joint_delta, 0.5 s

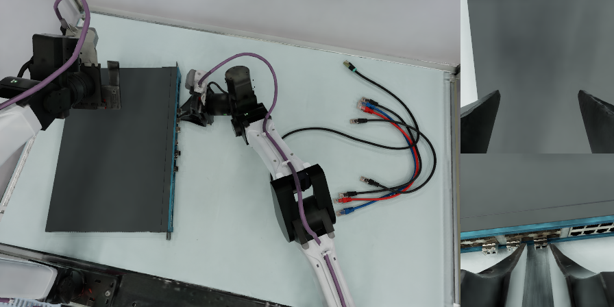R joints 32 165 133 8 -62 -18, 471 163 19, -11 97 -19, 99 11 -5, 26. L joints -1 99 75 -29 -13 -4, 425 340 137, 59 21 -78, 19 -97 -12, 88. Camera 155 -39 752, 29 7 -95, 20 -98 -1

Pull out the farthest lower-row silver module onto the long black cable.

R500492488520499503501
